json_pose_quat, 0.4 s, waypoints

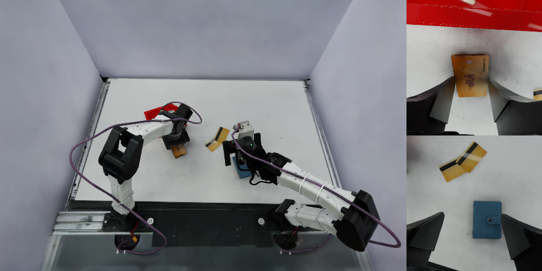R 247 -133 132, 75 20 -63, 26 -97 1, 95. L 336 131 28, 30 14 -94, 42 -91 0, 53. Camera -164 9 946, 51 0 -86, 0 -100 0
{"right": {"position": [0.247, -0.133, 0.132], "rotation": [0.053, -0.895, -0.120, -0.427], "gripper": 0.095}, "left": {"position": [0.336, 0.131, 0.028], "rotation": [0.036, -0.963, -0.211, -0.165], "gripper": 0.053}}

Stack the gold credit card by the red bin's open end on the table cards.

{"right": {"rotation": [0.053, -0.894, -0.120, -0.427]}, "left": {"position": [0.336, 0.131, 0.025], "rotation": [0.042, -0.964, -0.205, -0.161], "gripper": 0.068}}
